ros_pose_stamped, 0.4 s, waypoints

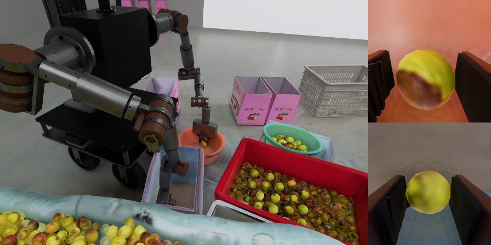R 399 -216 51, -3 -14 -99, 35 -93 12, 33. L 388 319 57, 0 0 -100, -100 0 0, 43. Base. Camera 742 -725 952, -35 75 -56, 90 43 0
right_pose: {position: {x: 0.3990, y: -0.2163, z: 0.0506}, orientation: {x: 0.982, y: 0.175, z: -0.025, w: 0.065}}
right_gripper: {position: 0.0334}
left_pose: {position: {x: 0.3877, y: 0.3193, z: 0.0574}, orientation: {x: 0.707, y: -0.707, z: 0.001, w: 0.001}}
left_gripper: {position: 0.0433}
base: {forward: 0.0000, left: 0.0000, turn_left: 0.000}

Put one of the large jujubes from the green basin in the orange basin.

right_pose: {position: {x: 0.3997, y: -0.2166, z: 0.0463}, orientation: {x: 0.982, y: 0.174, z: -0.025, w: 0.065}}
right_gripper: {position: 0.0272}
left_pose: {position: {x: 0.3872, y: 0.3192, z: 0.0529}, orientation: {x: 0.707, y: -0.707, z: 0.002, w: 0.001}}
left_gripper: {position: 0.0373}
